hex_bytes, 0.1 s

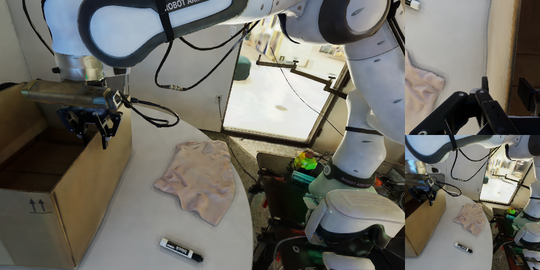R -222 310 407, 0 100 0, -100 0 -6, 39. Camera 551, 8 52 85, 99 -14 0

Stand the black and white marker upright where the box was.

8007F87868008008008DB
